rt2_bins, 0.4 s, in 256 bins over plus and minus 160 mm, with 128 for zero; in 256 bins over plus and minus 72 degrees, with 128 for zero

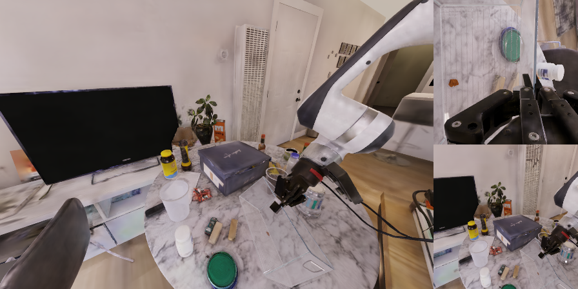R 415 221 178, 24 71 -66, 41 55 73, 5. Camera 331 530 527, 65 -61 -44, -69 -72 -3

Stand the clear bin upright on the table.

0 119 133 141 119 132 140 255
